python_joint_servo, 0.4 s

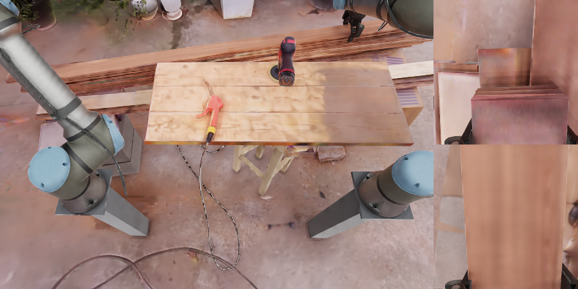R joints -85 -143 -67 -60 91 85, 789 -554 667, -1 0 -100, -98 -18 1, 76. L joints -43 -126 -99 -47 89 -54, 519 863 664, -1 -1 -100, 98 19 -1, 76. Camera -267 23 1595, 45 3 -89, 2 -100 -2
right.servo_j([-1.475, -2.494, -1.163, -1.051, 1.594, 1.482])
right.gripper.move(0.076)
left.servo_j([-0.747, -2.195, -1.732, -0.819, 1.559, -0.937])
left.gripper.move(0.076)

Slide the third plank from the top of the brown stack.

right.servo_j([-1.466, -2.474, -1.168, -1.059, 1.596, 1.491])
right.gripper.move(0.063)
left.servo_j([-0.743, -2.191, -1.709, -0.839, 1.557, -0.932])
left.gripper.move(0.064)
